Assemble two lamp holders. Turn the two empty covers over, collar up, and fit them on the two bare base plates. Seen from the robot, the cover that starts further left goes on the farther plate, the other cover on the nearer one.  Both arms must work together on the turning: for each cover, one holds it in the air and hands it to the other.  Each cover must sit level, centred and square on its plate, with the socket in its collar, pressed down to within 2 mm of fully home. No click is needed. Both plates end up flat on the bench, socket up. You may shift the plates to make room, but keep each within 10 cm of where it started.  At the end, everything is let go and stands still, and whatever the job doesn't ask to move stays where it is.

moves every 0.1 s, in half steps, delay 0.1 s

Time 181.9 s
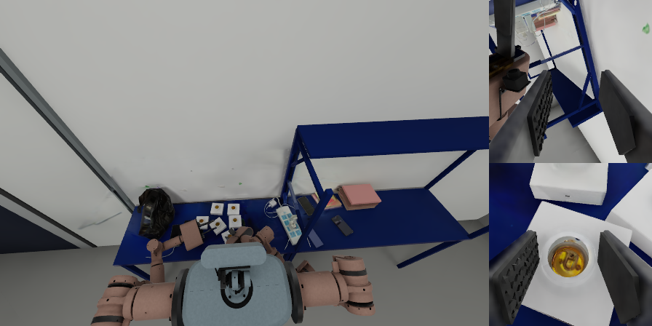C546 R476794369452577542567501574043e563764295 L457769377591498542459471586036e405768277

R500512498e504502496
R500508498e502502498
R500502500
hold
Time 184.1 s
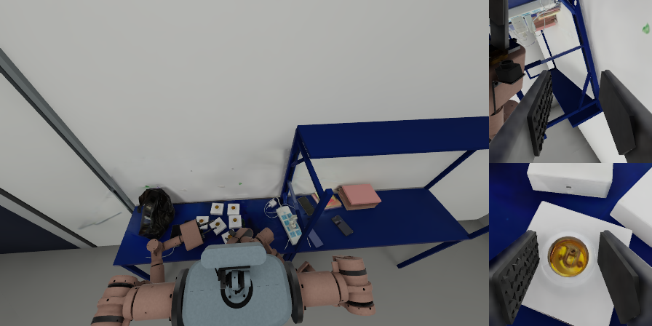C546 R476797369452577542567501574043e565765294 L457769377591498542459471586036e405768277

hold
R500502500500500500528
R500500500500500500528
R500500500500500500518
hold
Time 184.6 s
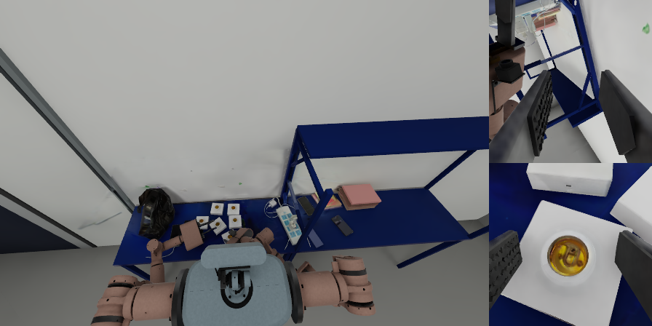C546 R476797369452577542567501574069e565765294 L457769377591498542459471586036e405768277

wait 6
R506492494e502502496
R523474479e509504486
R542456460e517508477
R555450451e524510471
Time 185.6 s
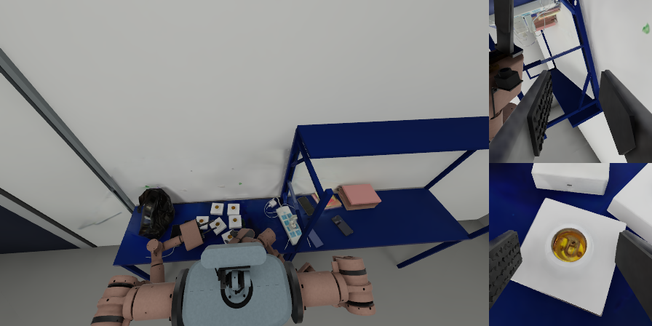C546 R481792364452577542567501574069e566765292 L457769377591498542459471586036e405768277

R555456453502502500500e524510471
R538472466e517506479
R515490485e507502490
R504498498
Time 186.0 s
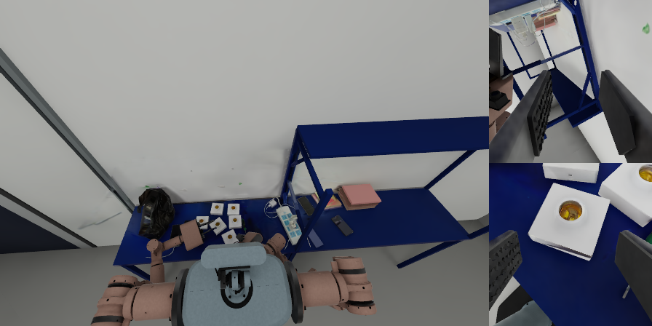C546 R488785357452577543567500574069e569767288 L457769377591498542459471586036e405768277

hold
hold
hold
hold
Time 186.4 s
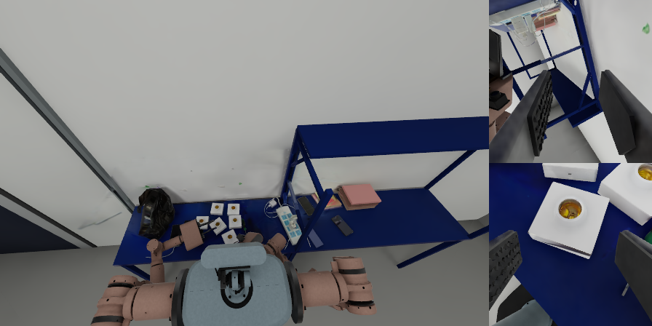C546 R488785357452577543567501574069e570767288 L457769377591498542459471586036e405768277

hold
hold
hold
hold
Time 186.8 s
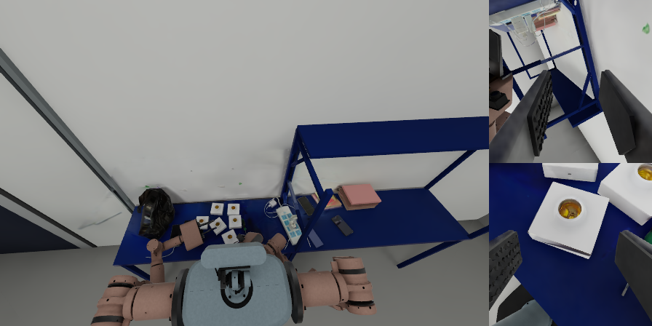C546 R488785357452577543567501574069e570767288 L457769377591498542459471586036e405768277

hold
hold
hold
hold
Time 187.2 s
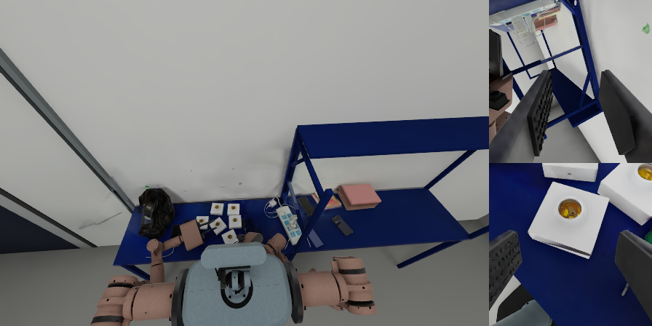C546 R488785357452577543567501574069e570767288 L457769377591498542459471586036e405768277

done
